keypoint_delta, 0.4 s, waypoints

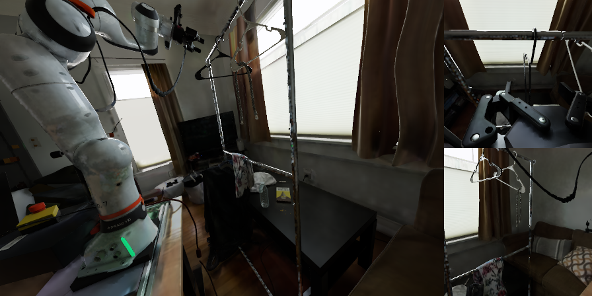R -41 -423 861, 84 42 34, 38 -1 -93, 89. Camera 711, -4 23 97, 98 18 0

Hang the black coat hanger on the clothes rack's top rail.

R486506490503500498499503497
